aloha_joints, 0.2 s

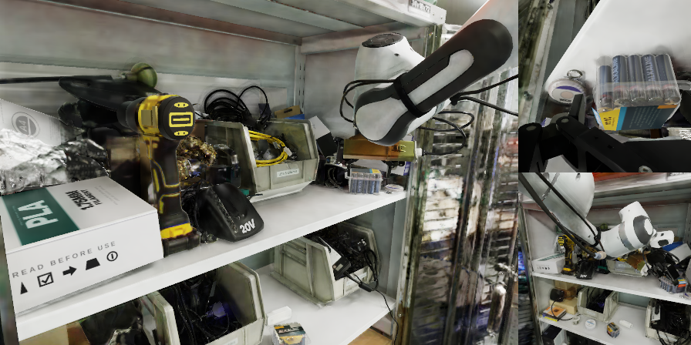R joints 5 24 -16 -92 -22 142 48, 765 -170 365, 40 -39 -83, 67 74 -2, 88. Camera 165 446 536, 87 -45 -20, -46 -89 2
[0.091, 0.413, -0.282, -1.609, -0.387, 2.477, 0.836, 1.00]

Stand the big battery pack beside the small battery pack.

[0.065, 0.445, -0.272, -1.592, -0.365, 2.530, 0.813, 1.00]
